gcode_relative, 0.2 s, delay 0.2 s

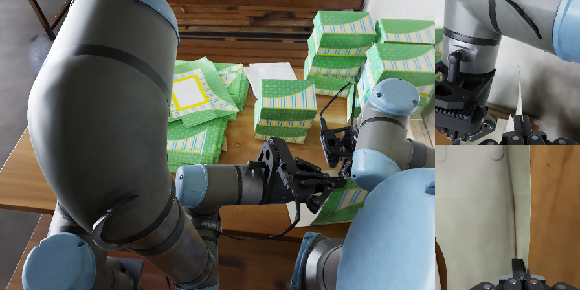R 322 -264 67, 9 0 -100, 98 16 9, 2. L 211 -195 212, 20 -96 -21, -95 -24 21, 2. Camera -104 4 768, 58 8 -81, 9 -100 -3

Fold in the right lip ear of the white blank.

T1 G91 G1 X0.0 Y0.0 Z0.0 A0.0 B0.0 C0.0 S0.1
T2 G91 G1 X2.7 Y0.4 Z-1.3 A-1.9 B10.1 C-0.1 S0.3
